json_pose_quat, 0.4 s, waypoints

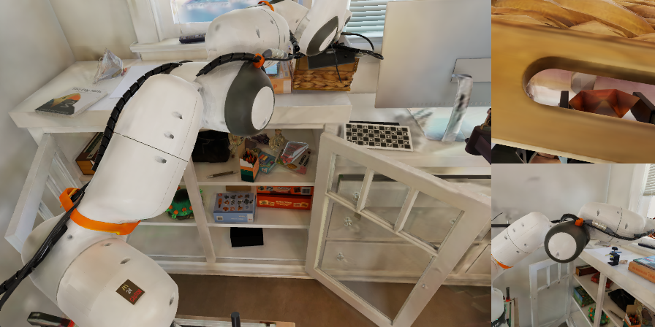R 827 -379 440, 58 -5 -81, -6 99 -10, 64. Camera -186 -253 853, 76 12 -64, 10 -99 -7
{"arm": {"position": [0.827, -0.379, 0.440], "rotation": [0.303, -0.043, 0.951, -0.038], "gripper": 0.064}}

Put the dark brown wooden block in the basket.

{"arm": {"position": [0.833, -0.382, 0.458], "rotation": [0.316, -0.047, 0.947, -0.041], "gripper": 0.024}}
